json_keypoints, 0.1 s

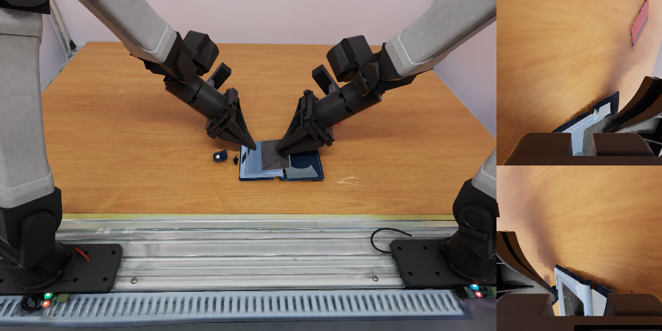R 235 -61 30, 13 72 -68, -10 -67 -73, 14. L 247 4 31, -7 -77 -64, 2 -64 77, 0. Camera -196 31 425, 70 -3 -71, -3 -100 2
{"right": {"points": [218.6, -147.7, 111.2, 236.4, -49.7, 42.2, 233.0, -72.6, 17.2]}, "left": {"points": [255.1, 96.2, 107.3, 246.8, -2.2, 38.3, 246.3, 10.7, 23.0]}}

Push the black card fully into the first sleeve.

{"right": {"points": [218.3, -143.2, 120.6, 237.5, -48.7, 47.2, 235.5, -73.5, 22.9]}, "left": {"points": [252.5, 96.2, 106.8, 245.8, -0.6, 35.5, 245.4, 12.7, 20.3]}}
